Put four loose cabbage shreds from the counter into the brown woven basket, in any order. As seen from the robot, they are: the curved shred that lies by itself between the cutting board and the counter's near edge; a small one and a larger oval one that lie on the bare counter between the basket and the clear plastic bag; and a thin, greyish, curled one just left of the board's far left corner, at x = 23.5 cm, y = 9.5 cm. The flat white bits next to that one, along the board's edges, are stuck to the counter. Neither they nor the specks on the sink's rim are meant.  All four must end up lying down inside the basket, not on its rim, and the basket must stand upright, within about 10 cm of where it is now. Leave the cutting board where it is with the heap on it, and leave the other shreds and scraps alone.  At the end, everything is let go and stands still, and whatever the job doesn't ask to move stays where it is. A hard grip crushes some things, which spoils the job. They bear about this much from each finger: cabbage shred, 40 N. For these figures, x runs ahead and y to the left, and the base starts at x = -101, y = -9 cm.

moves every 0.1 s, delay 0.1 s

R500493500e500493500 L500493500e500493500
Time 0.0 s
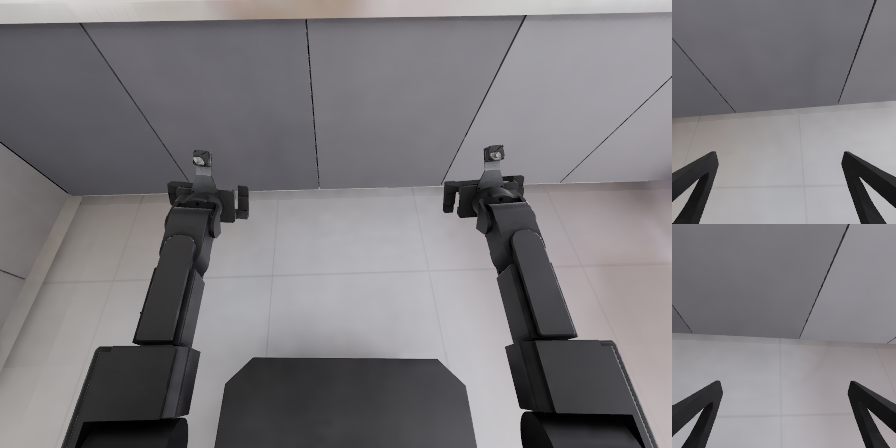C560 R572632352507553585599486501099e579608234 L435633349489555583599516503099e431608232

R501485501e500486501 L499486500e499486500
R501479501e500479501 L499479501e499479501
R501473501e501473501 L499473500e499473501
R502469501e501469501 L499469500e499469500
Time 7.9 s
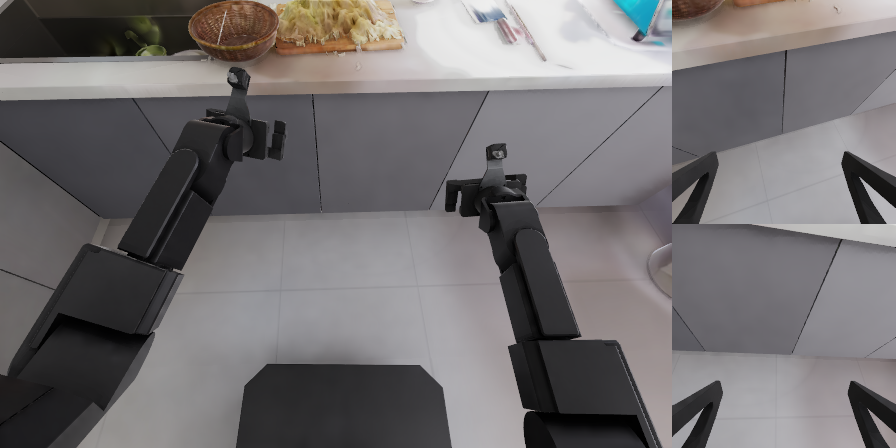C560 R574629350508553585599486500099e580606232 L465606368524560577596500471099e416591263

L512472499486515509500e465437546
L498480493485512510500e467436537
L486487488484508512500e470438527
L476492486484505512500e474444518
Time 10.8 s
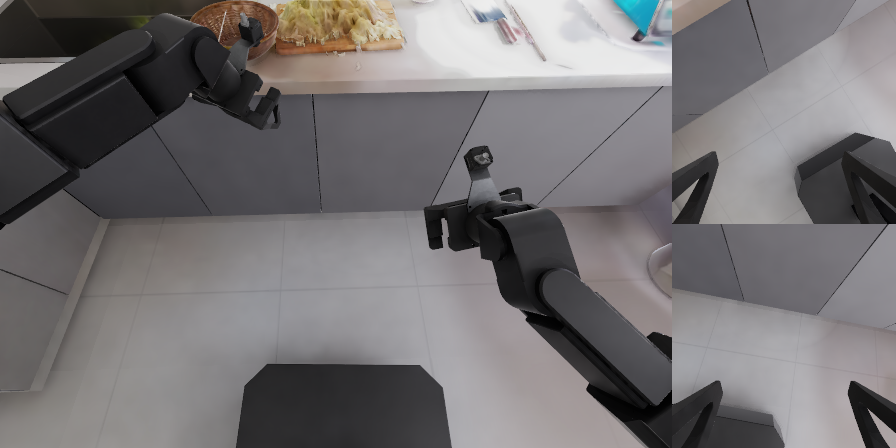C560 R549610315495577564598490520099e608591236 L463594361523590538586500449099e397550287

R487492431483489503500e526476504
R494493445486491501500e519481503
R498493467492495501500e512488502
R499494486497497500500e506493502
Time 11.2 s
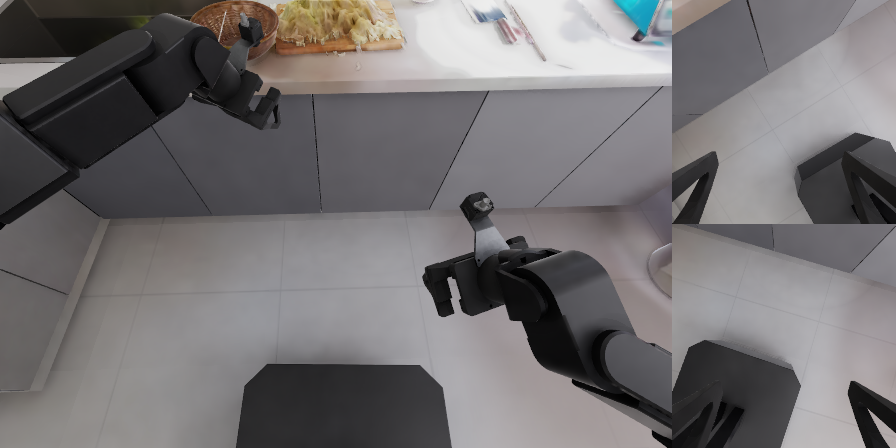C560 R544609290486589543595500532099e617584237 L463594361523590538586500449099e397550287

R502497496
R503497500
R503497500
R503497500
R503497500
R503498500
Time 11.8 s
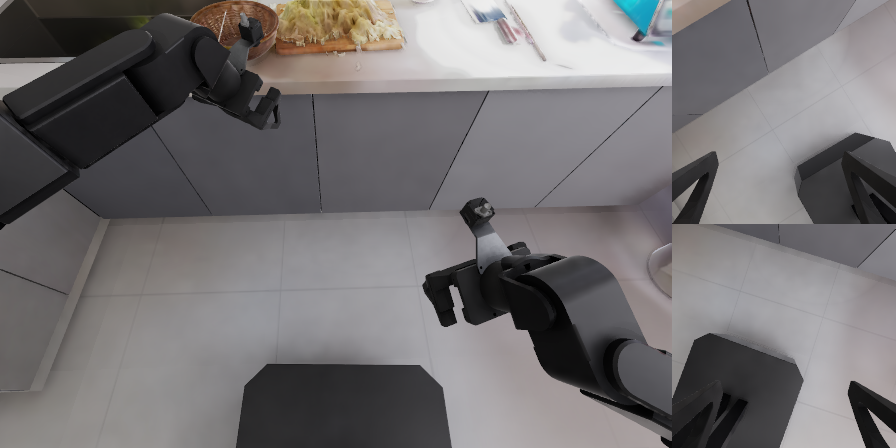C560 R544608288485590541594501533099e617583238 L463594361523590538586500449099e397550287

R501499500
hold
B505501500
B509502500
B514503500
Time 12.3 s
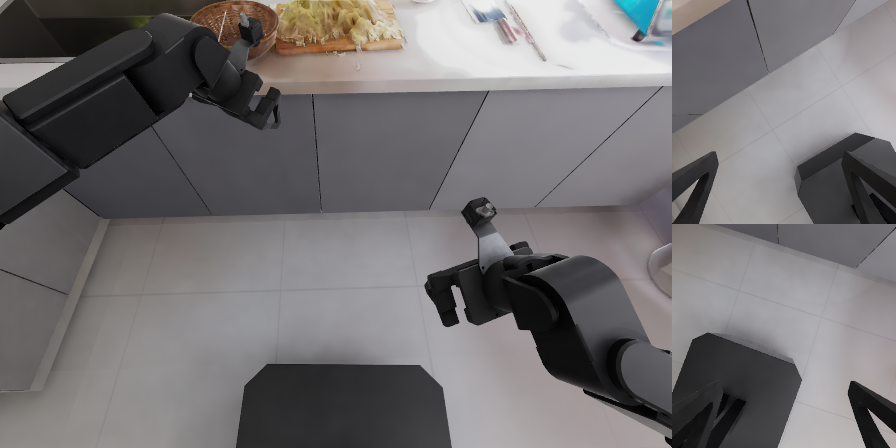C560 R544608288485590541594500533099e618582238 L463594361523590538586500449099e397550287

B518504500
B520505500
B520505500
B520505500
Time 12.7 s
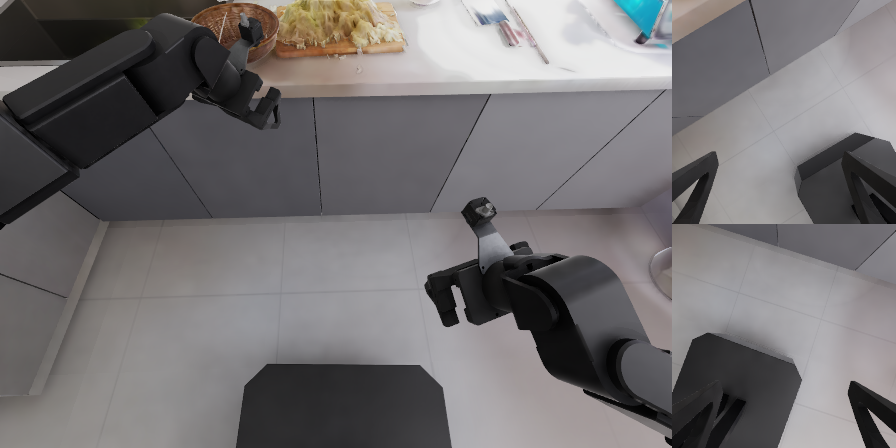C560 R543607286485590541594500535099e618581237 L461593358522590538587500450099e396549283

B520505500
B520505500
B520505500
B520505501
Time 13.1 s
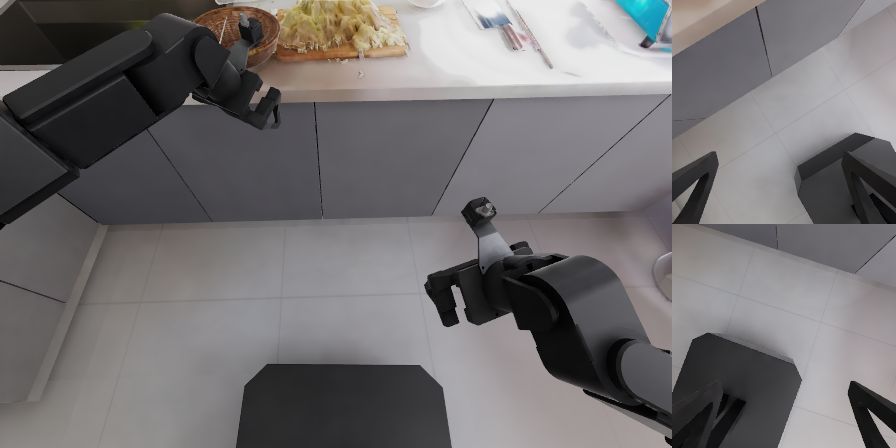C559 R544608291485590541594500534099e618582242 L462594363522590538586500450099e397550289

B520505500
B520505500
B520505500
B520505500
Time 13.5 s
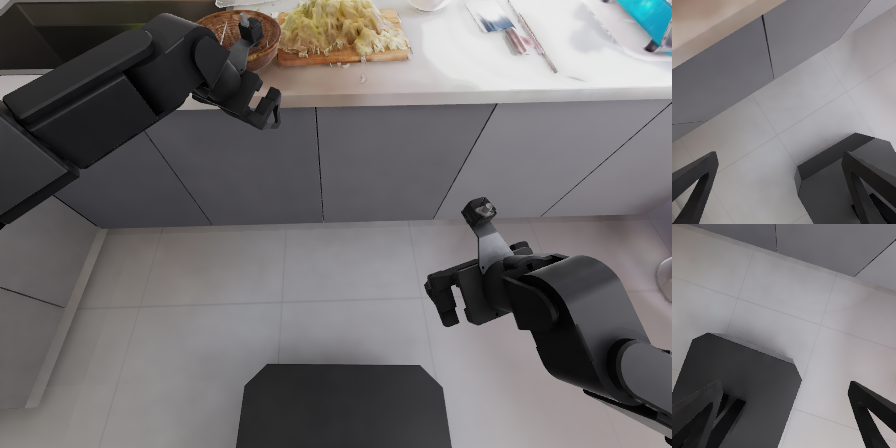C560 R549611287485590541594500533099e623585237 L468597361523590538586500448099e402552287

B520505500
B520505500
B520505500
B520505500
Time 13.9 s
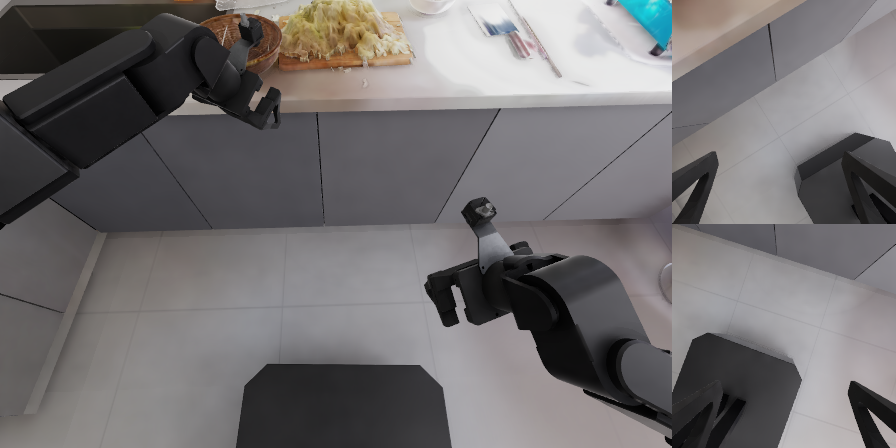C561 R546608289485590541594500533099e619583239 L464594362523590538586500449099e398550288

B520505500
B520505500
B520505500
B520505500
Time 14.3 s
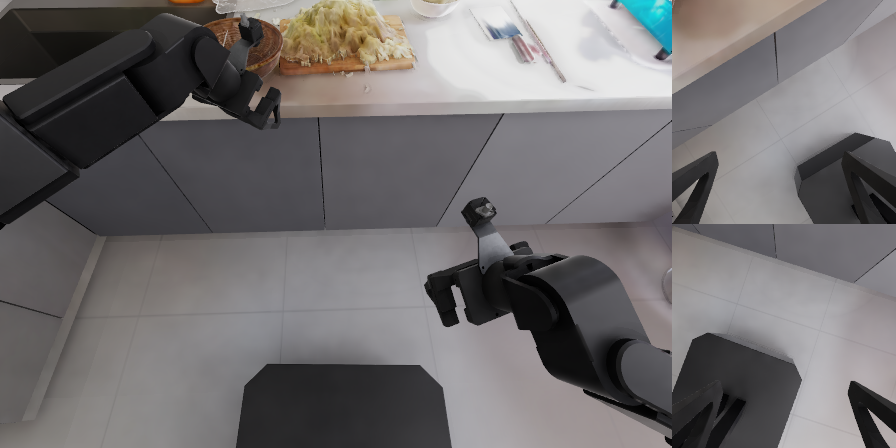C560 R548607290485590541594500534099e622581241 L466593363522590538586500449099e401549288

B520505500
B520505500
B520505500
B520505500
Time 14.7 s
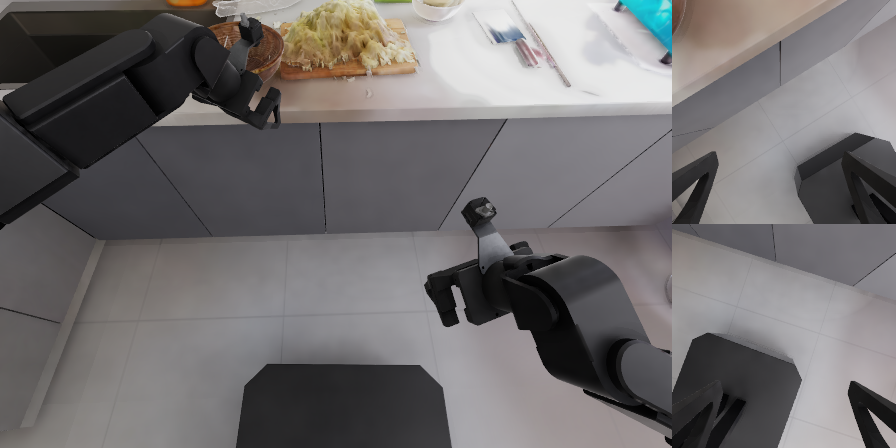C560 R552607292485590541594500534099e625581242 L470593365522590538586500449099e404549291

B520505500
B520505500
B520505500
B520505500
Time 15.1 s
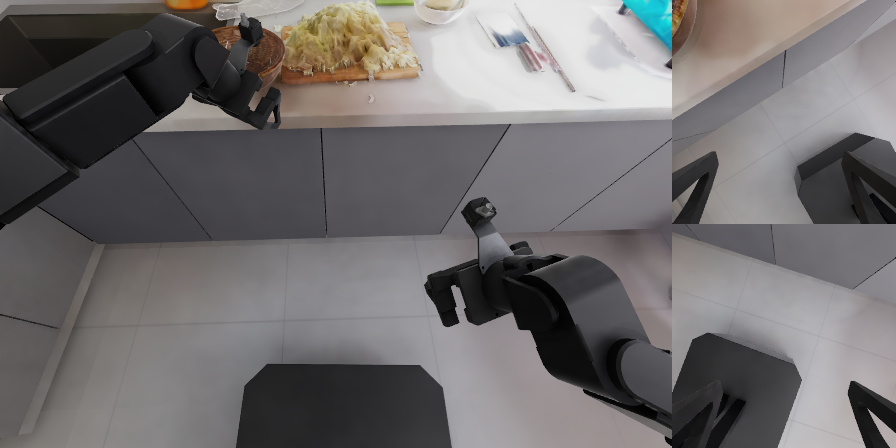C560 R541605292485590541594500533099e614579242 L459591365523590538586500448099e393547292

B520505500
B520505500
B520505500
B520505500
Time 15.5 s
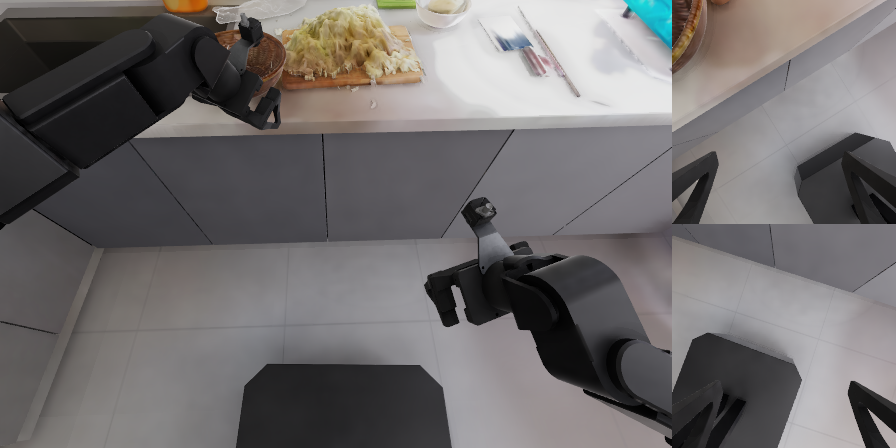C561 R548609288485590541594500533099e621584239 L466595361522590538586500449099e400551287

B520505500
B519505500
B519505500
B519504500
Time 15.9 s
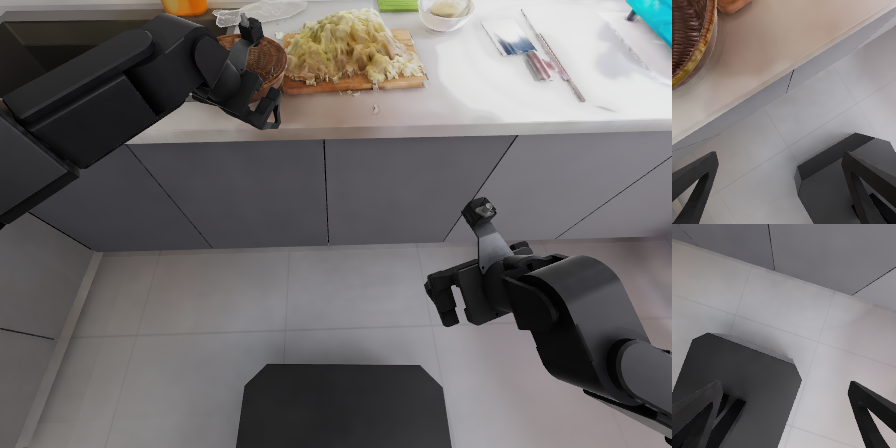C559 R548606292485590541594500535099e622581243 L465593364522590538587500450099e400548289

B520504500
B520504500
B520505500
B520505500
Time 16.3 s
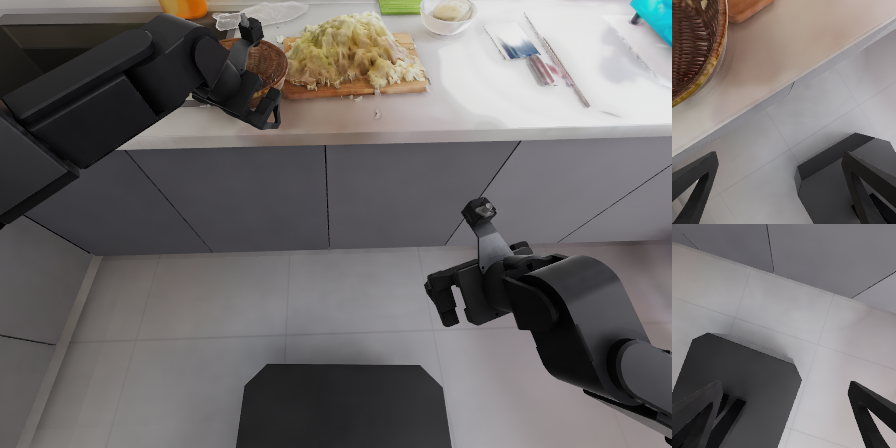C561 R545610288485590541594500534099e619584239 L463596361522590538586500449099e398551287

B520505500
B520505500
B520505500
B520505500
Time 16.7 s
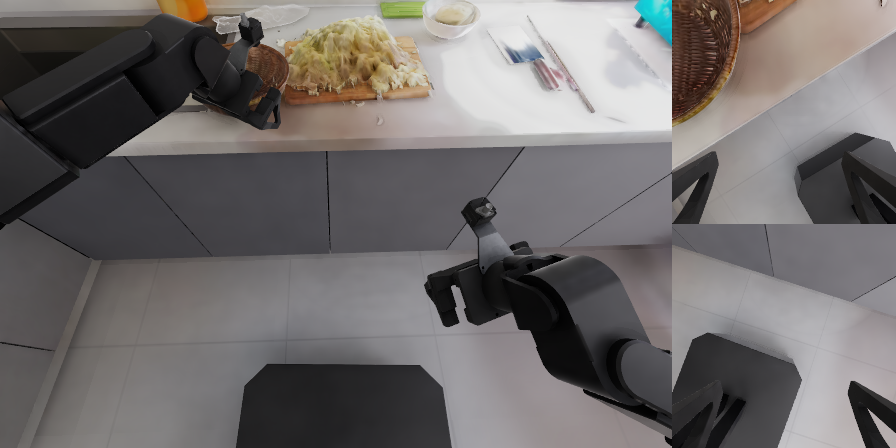C560 R546606289485590541594500533099e620581239 L465593362523590538586500449099e399548289

B520505500
B520505500
B520505500
B520505500
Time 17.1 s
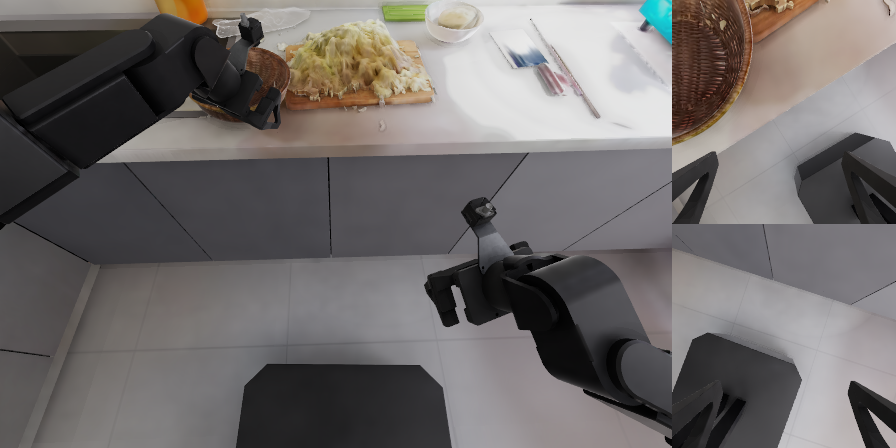C560 R543607286485590541594500534099e617581237 L461593359522590538586500449099e396548285

B520505500
B520505500
B520505500
B520505500
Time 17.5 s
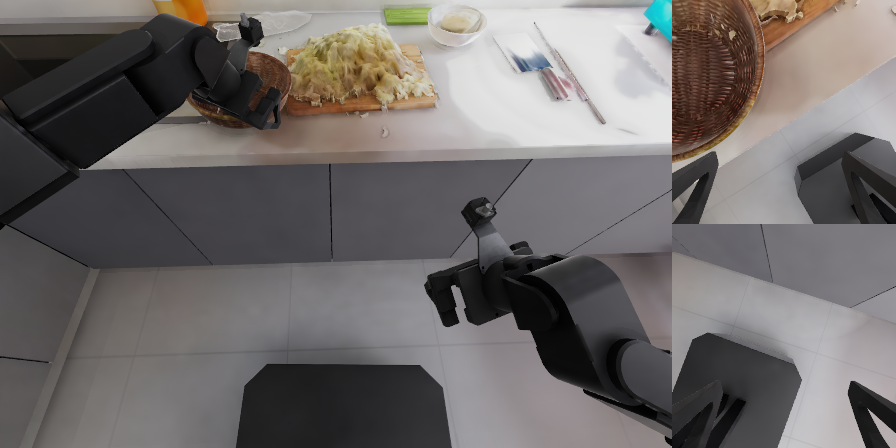C560 R546608290485590541594500534099e620582240 L464594362522590538586500449099e398550288

B520505500
B520505500
B520505500
B520505500
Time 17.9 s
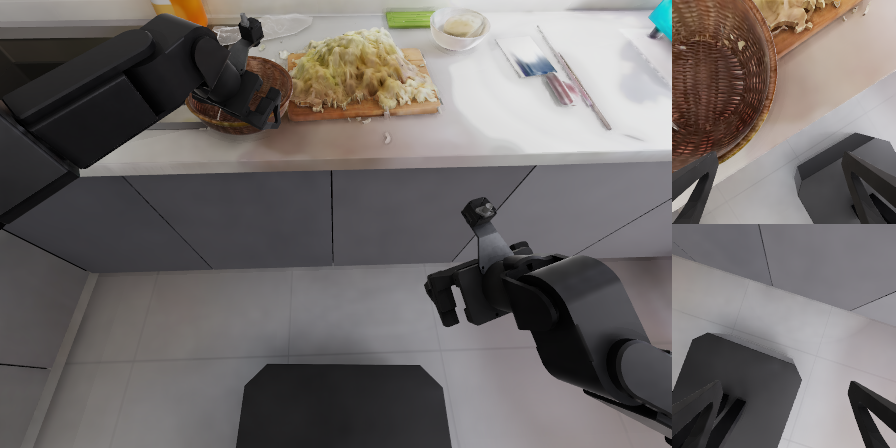C560 R546607290485590541594500533099e619581240 L464593363523590538586500449099e398549290

B520505500
B520505500
B520505500
B520505500
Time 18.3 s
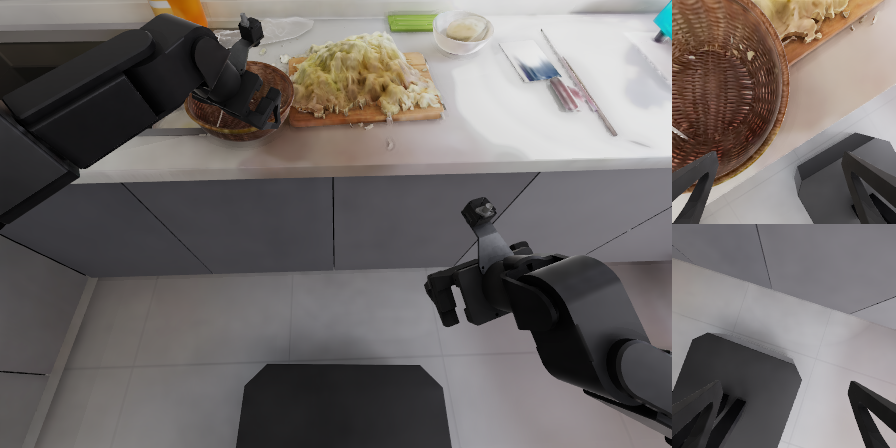C560 R546608291485590541594500534099e620582241 L464594364522590538586500449099e399550290

B520505500
B520505500
B520505500
B520505500
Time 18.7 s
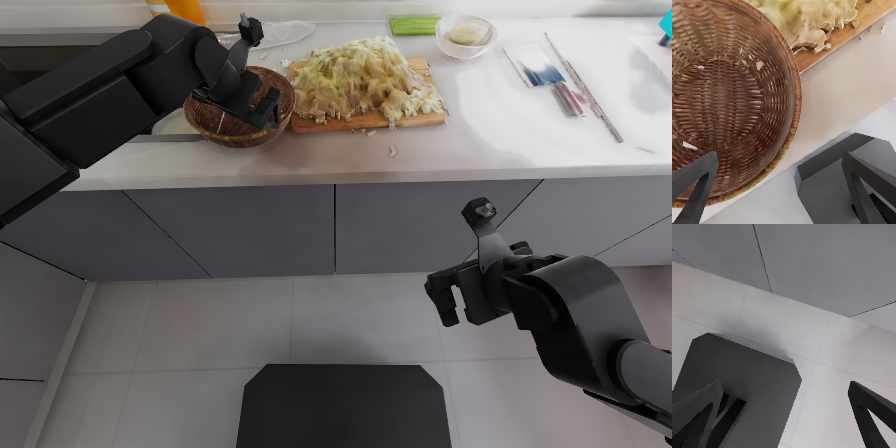C560 R543606294485590541594500533099e616580245 L461592367523590538586500449099e395548294

B520505500
B520505500
B520505500
B520505500
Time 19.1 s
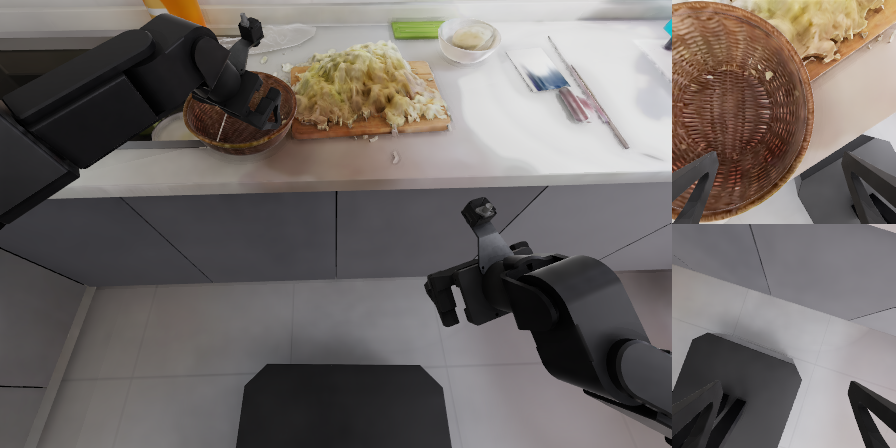C560 R547607289485590541594500534099e621582240 L465594362522590538586500449099e399549288

B520505500
B520505500
B520505500
B520505500
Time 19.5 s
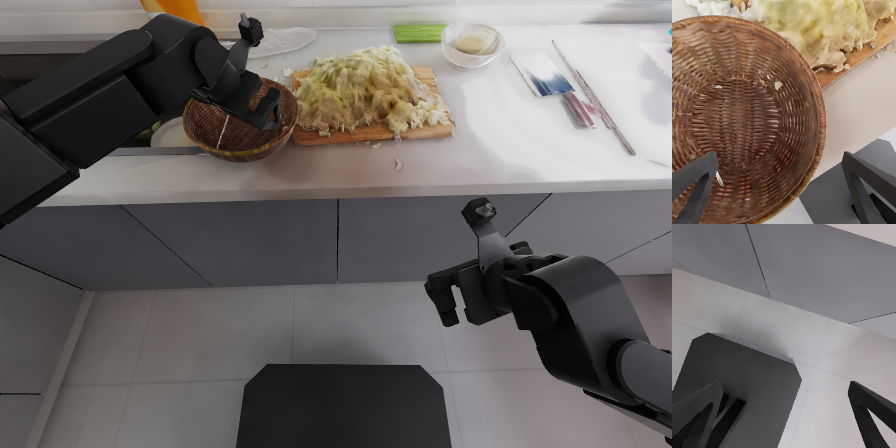C560 R546606289485590541594500534099e620580240 L463592361522590538586500450099e398548287

B520505500
B520505500
B520505500
B519505500
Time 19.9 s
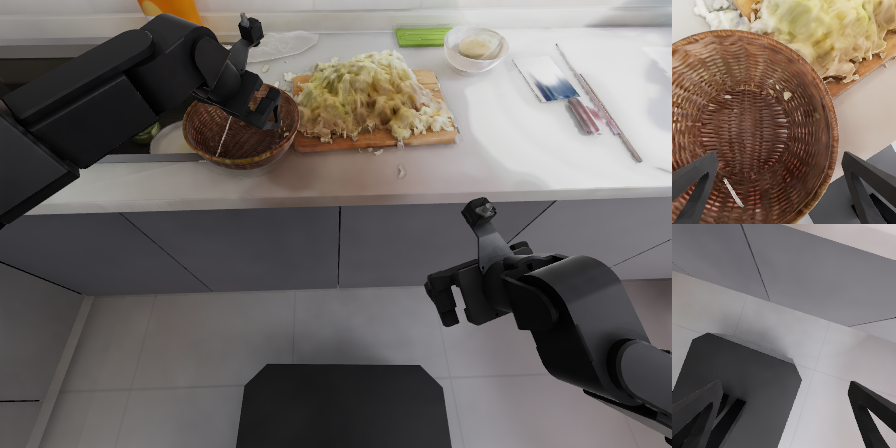C560 R547608289485590541594500534099e621582240 L465594362522590538586500449099e400550287

B519505500
B519505500
B520505500
B520505500
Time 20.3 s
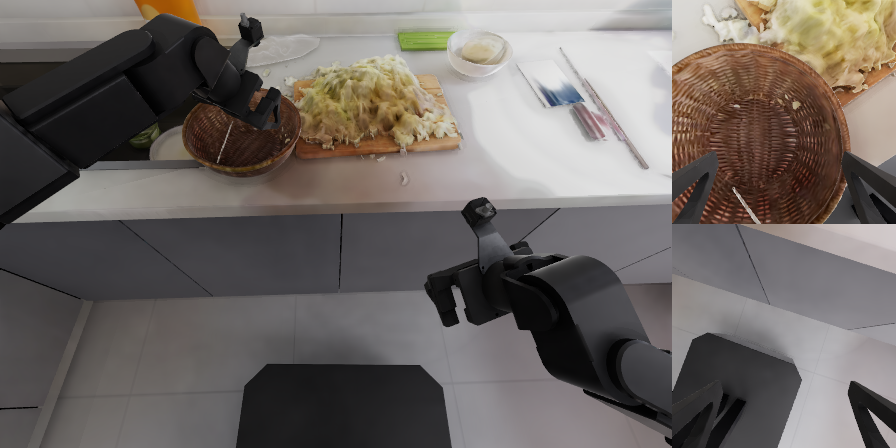C560 R545607289485590541594500533099e619581240 L464593362522590538586500449099e398549288

B520505500
B520505500
B520505500
B520505500
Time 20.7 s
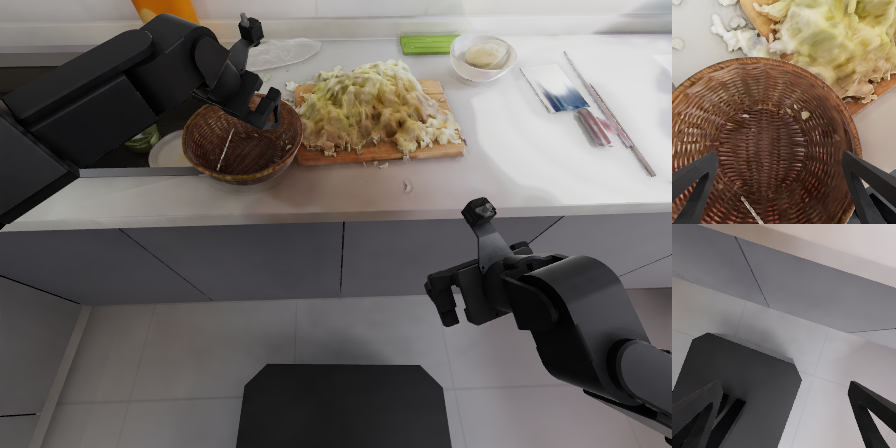C560 R544608289485590541594500533099e618582239 L463594363523590538586500448099e397550289

B520505500
B520505500
B520505500
B520505500
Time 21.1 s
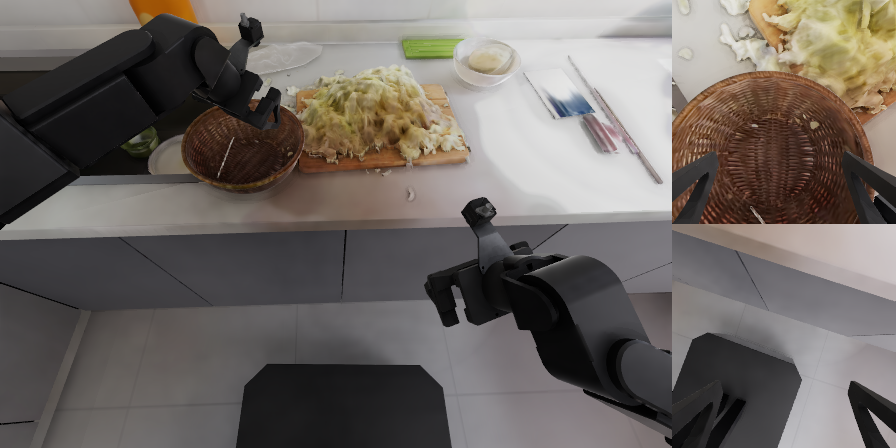C560 R543611287485590541594500534099e617586238 L461597360522590538586500449099e395553285

B520505500
B520505500
B520505500
B520505500
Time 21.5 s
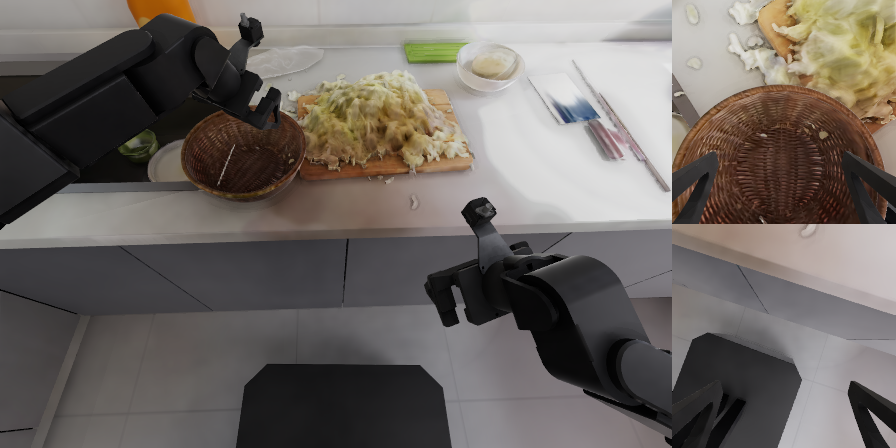C560 R543609294485590541594500534099e617584244 L461595367522590538586500449099e396551292

B520505500
B520505500
B520505500
B520505500
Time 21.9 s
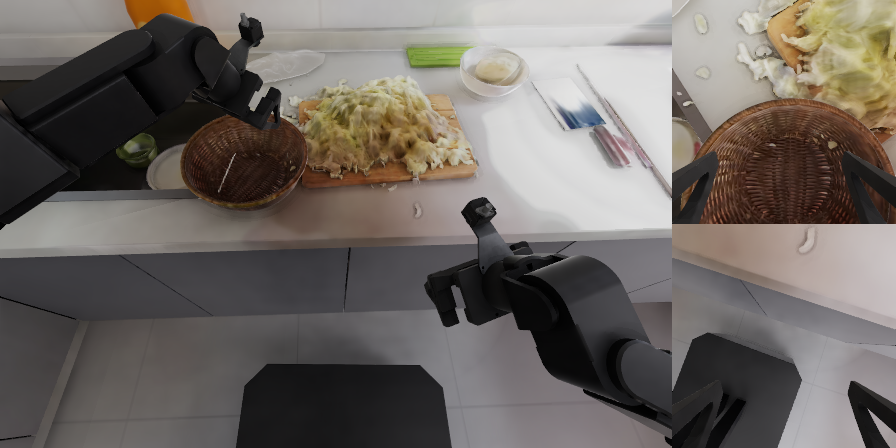C560 R542607290485590541594500534099e616581240 L460593363522590538586500449099e394549289

B520505500
B520505500
B520504500
B520504500
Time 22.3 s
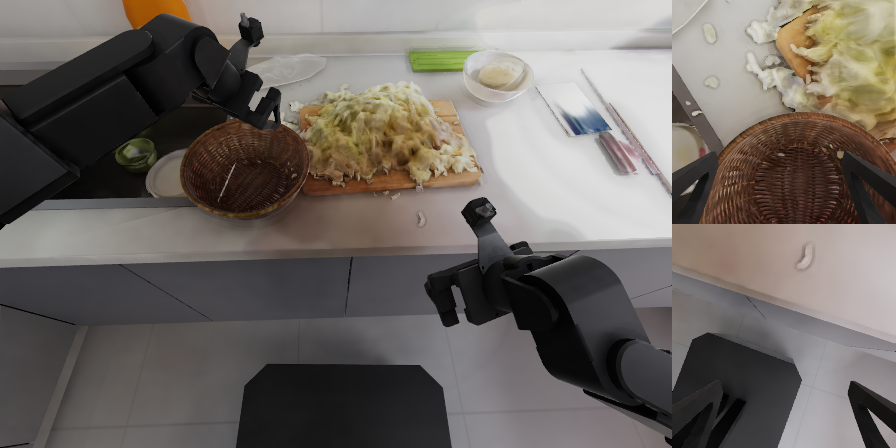C559 R544605292485590541594500533099e618579243 L462591365523590538586500449099e397547292

B520505500
B520505500
B520505500
B520505500
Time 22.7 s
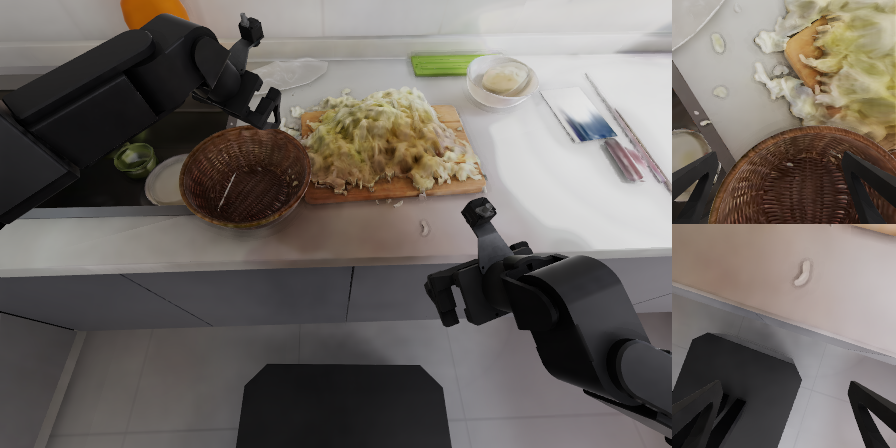C559 R547605291486590541595500532099e620579240 L466591365523590538585500448099e399547292

B520505500
B520505500
B520505500
B520505500
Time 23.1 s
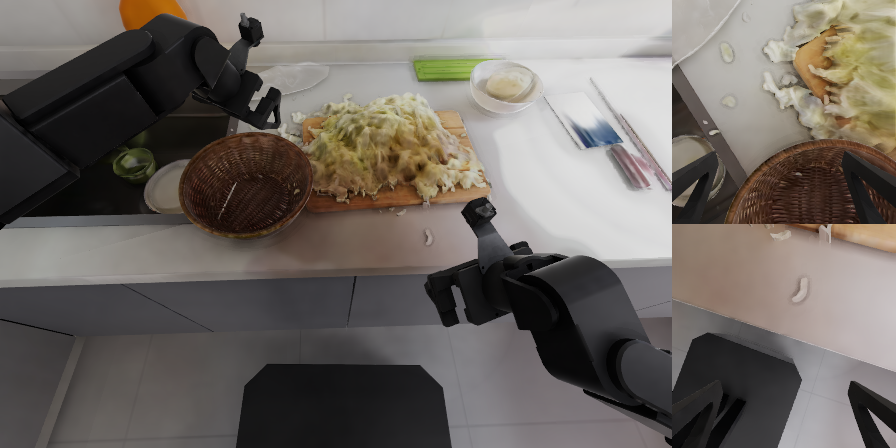C560 R544608286486590541595500533099e617582236 L463594360523590538585500448099e396549287

B520505500
B520505500
B519505500
B519505500
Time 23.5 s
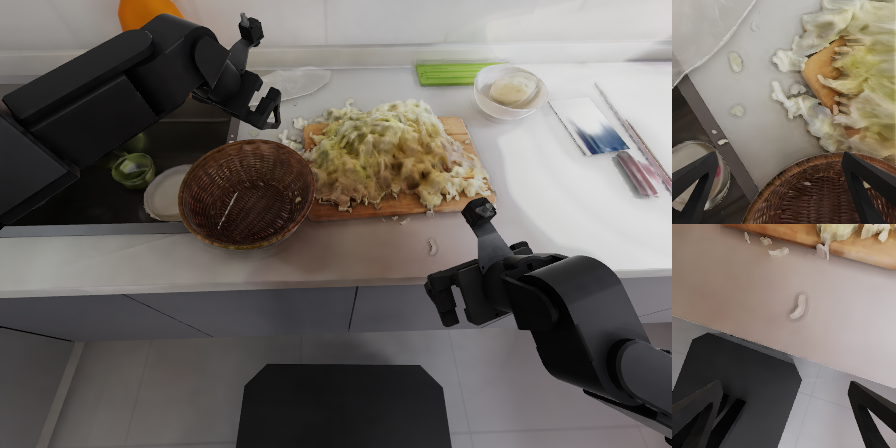C560 R545608290485590541594500534099e619582240 L463594362522590538586500449099e397550288

B519505500
B520505500
B520505500
B520505500
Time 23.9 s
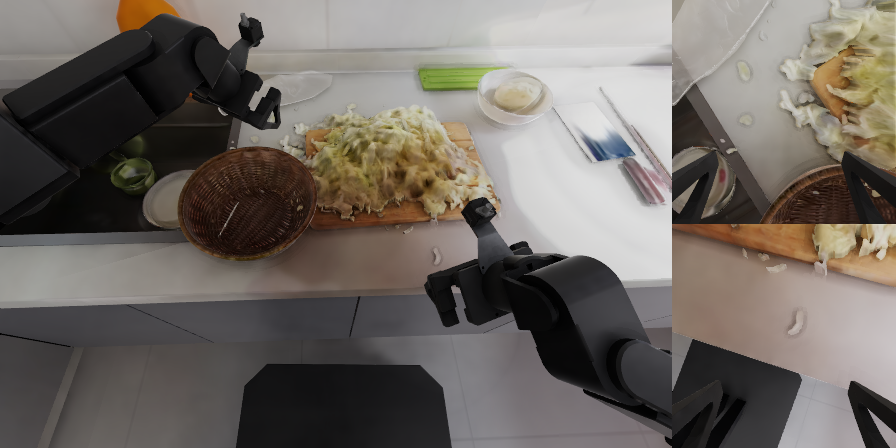C560 R544608290485590541594500534099e618582240 L462594363522590538586500449099e396550289

B520505500
B520505500
B520505500
B520505500
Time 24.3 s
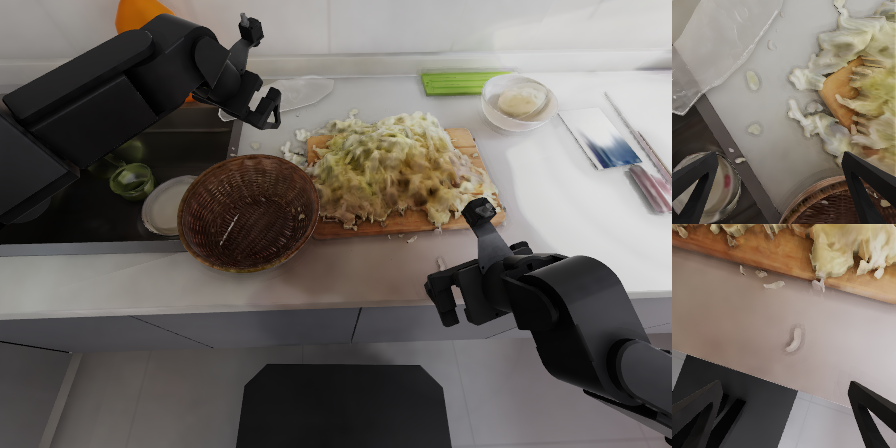C560 R545606292485590541594500533099e619581242 L464593365523590538586500449099e398548291

B520505500
B520505500
B520505500
B520505500
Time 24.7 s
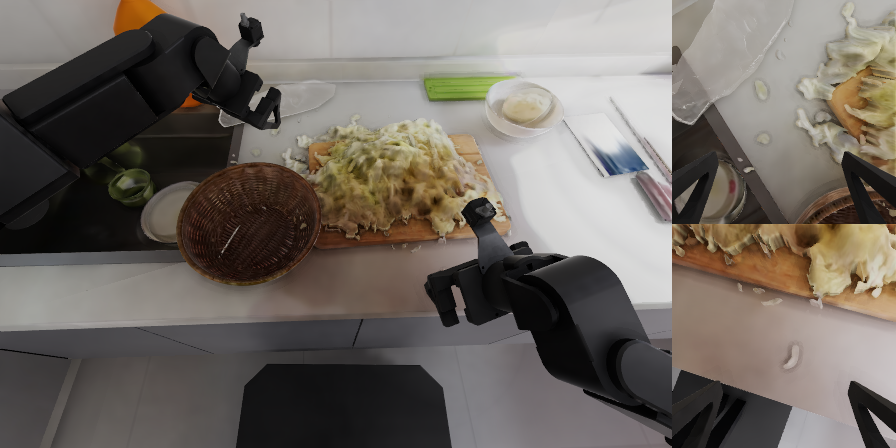C560 R546609290485590541594500534099e620583240 L464595363522590538586500449099e399551289

B515504500
B510502500
B506501500
hold
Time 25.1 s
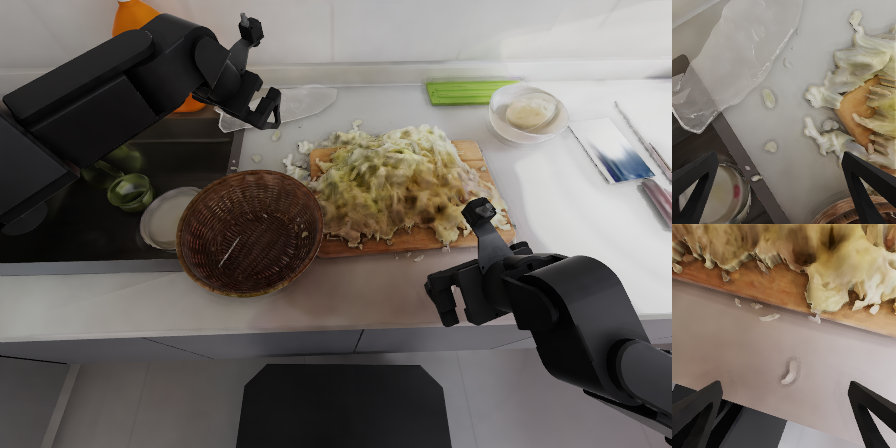C560 R544609288485590541594500534099e618583239 L462595361522590538586500449099e397551287

hold
hold
hold
L500500500499503500460
L500501500499506501460
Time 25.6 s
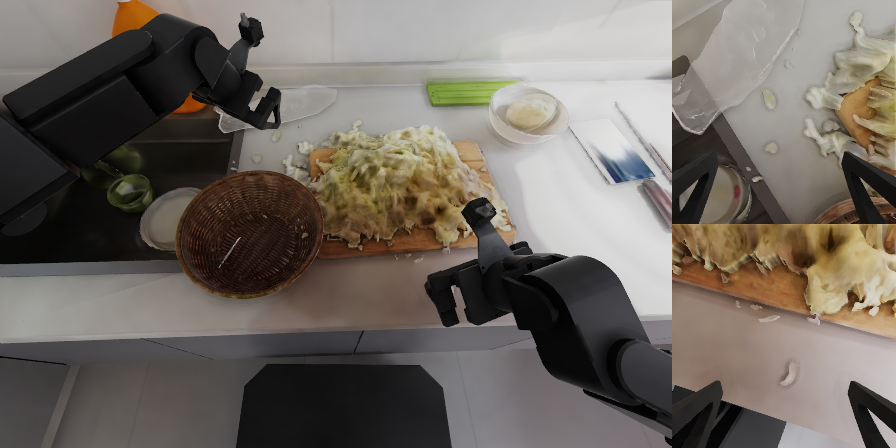C560 R544609288485590541594500534099e618583239 L463595361523590538585500448092e397550287

L497504501497510502460
L493508501496514503474
L489510503496514505490
L488511503495513505500
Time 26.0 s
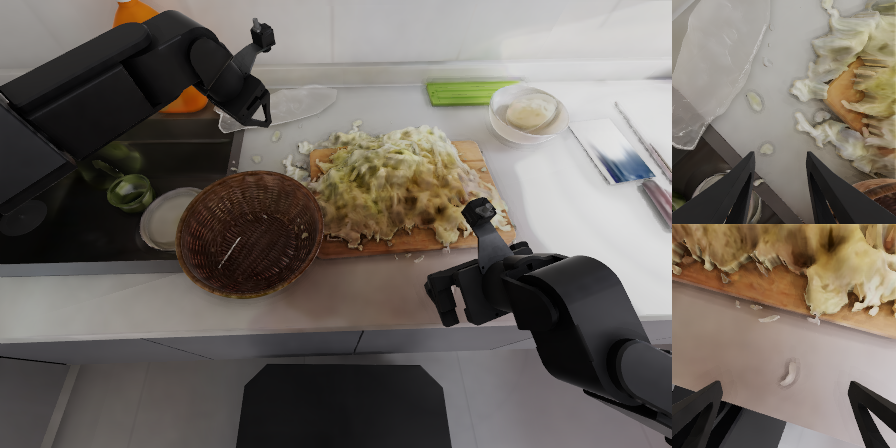C560 R544609288485590541594500534099e618583239 L464596359528591530573500431039e397548288

L490510504495513504500
L493510504496514505500
L495510503496515505500
L501510502496516504500
